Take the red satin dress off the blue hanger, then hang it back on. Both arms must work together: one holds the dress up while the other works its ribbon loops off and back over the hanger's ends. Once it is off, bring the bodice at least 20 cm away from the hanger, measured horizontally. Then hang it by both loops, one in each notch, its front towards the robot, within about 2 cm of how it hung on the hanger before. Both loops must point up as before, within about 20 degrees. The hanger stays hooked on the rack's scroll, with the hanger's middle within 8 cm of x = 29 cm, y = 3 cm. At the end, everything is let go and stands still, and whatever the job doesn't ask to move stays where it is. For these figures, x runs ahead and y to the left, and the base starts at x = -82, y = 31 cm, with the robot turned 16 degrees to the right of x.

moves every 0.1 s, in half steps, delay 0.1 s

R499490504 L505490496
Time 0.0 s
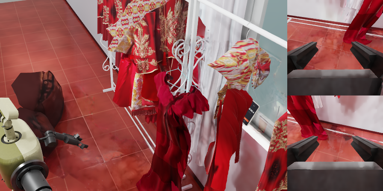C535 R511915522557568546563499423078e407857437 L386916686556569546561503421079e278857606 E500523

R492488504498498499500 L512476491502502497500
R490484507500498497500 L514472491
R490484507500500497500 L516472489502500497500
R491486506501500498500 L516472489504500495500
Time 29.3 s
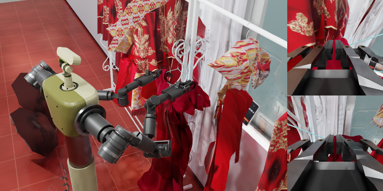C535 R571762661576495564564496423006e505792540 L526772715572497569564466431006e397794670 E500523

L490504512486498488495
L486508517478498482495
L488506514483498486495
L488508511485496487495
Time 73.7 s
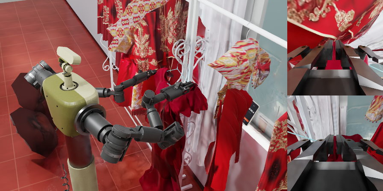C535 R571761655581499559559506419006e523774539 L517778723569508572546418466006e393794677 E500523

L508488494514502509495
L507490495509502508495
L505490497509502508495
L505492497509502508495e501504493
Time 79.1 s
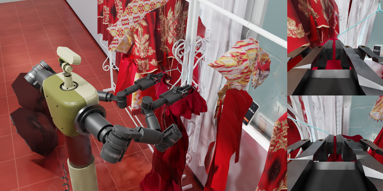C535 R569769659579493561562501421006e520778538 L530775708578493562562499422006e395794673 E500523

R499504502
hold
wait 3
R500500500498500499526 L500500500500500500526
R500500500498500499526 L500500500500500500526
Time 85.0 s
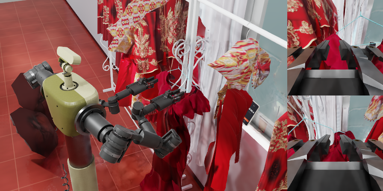C535 R556771649578495562562501422025e520783533 L518777697578495562562500421025e386805661 E500523

R524498515499500502500 L523496516e521478525
R515498510 L517496511499500502500e515482526
R515496510 L517496511
R520498514 L520496514
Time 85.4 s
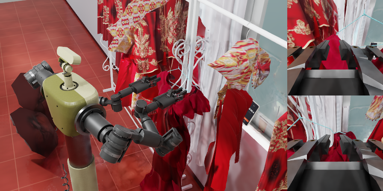C535 R560771651578496562562501422025e521781534 L522777700579497562562501421025e390802664 E500523

R523496516499500502500 L523496516499500502500
R524496515 L523496516
R523496514499502502500 L521496515e516478521
R515498510 L515496510e512482523
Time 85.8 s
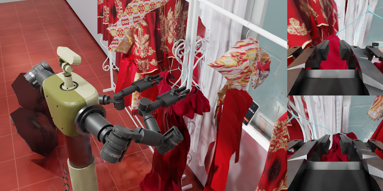C535 R566770654579497561561501421025e522780535 L527776703579498562562500421025e393799666 E500523

R512498510 L515494510499502502500
R515498510 L515496510
R515498510 L514496512
R514496509499500502500 L514498509
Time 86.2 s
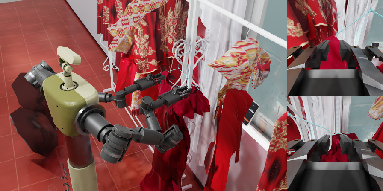C535 R569770656579498561561500421025e522778537 L529776705579499561561500421025e395796669 E500523

R511498509 L512498507
R511496509e496502502 L511498506
R511498506 L509498508499500502500e511484515
R509500505 L509498508e510484516
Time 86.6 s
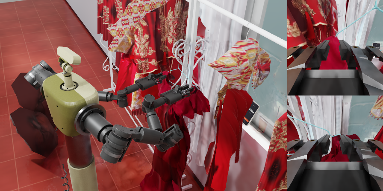C535 R571770658579499561561501421025e522778538 L532776707579499561561500421025e397794670 E500523

R506500505 L508496506
R506498505 L506498505
R506498505499500502500 L506498505
R507498504 L507498504
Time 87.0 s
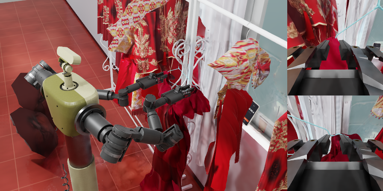C535 R572770659579499561561500421025e521777538 L533775708579499561561500421025e398792671 E500523

R503498503 L503498503
R503500503 L503498503
R505500504 L505500504
R507498504 L506500505
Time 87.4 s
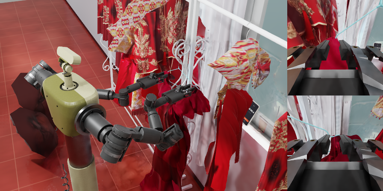C535 R573770660579500561561500421025e521777538 L534775709579500561561500421025e399791672 E500523

R505498504 L506498505
R505498504 L506498505
R506500505 L506498505e507488511
R506500505 L506500502e507488511
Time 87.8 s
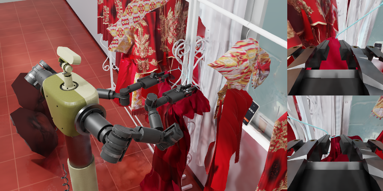C535 R574770661579499561561500421025e521776539 L535775710579500561561500421025e400790672 E500523

R505498504 L506498502
R503498503502500501475 L503500503499500502475
R502498501502500501475 L502498501500500500475
R500498500500500500484 L500500500500500500484
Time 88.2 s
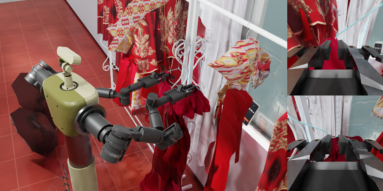C535 R575770661579500561561501421006e521776539 L536775710579500561561500421006e400789673 E500523

R500500500498500499495 L500500500500500500495
R500500500500500500495 L500498500500500500495
R500498500500500500495 L499500502500500500495
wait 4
R497498500 L500498500
R496496499500500497495 L497496500498498499495
R496494499 L496498499
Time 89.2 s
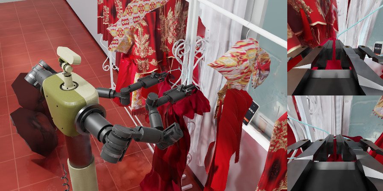C535 R575770661579500562562500421006e521776539 L536775710579500561561499421006e400789673 E500523

R494496501 L497498500
R494496501 L497498500501500498495
R493498499500498497495 L496500499
R492498501 L494500498
